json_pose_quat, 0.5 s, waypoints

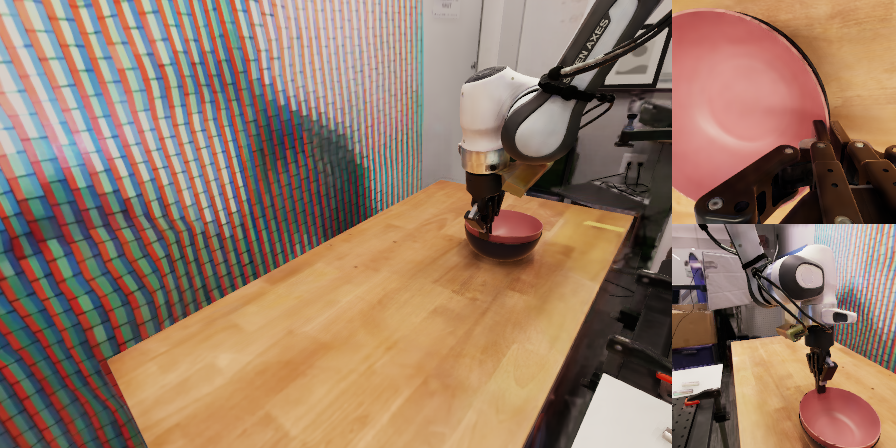R 494 2 84, -2 -19 -98, -2 98 -19, 3. Camera 184 680 460, 70 -56 -43, -65 -75 -8
{"arm": {"position": [0.494, 0.002, 0.084], "rotation": [0.011, 0.007, -0.995, 0.094], "gripper": 0.003}}

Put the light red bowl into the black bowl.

{"arm": {"position": [0.497, -0.001, 0.081], "rotation": [0.001, 0.001, -0.995, 0.103]}}
